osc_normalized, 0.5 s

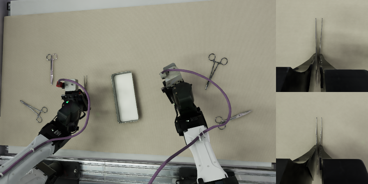R 359 -179 20, 65 36 -67, 48 -88 -1, 8. L 322 183 23, 75 6 -66, 6 -100 -1, 8. Camera 306 -198 865, 3 18 -98, 0 -98 -18

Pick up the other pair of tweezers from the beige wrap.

[-0.446, -0.289, 0.157, 0.000, 0.376, -0.487, 0.84, -0.247, 0.386, 0.194, -0.189, 0.235, 0.544, 0.84]
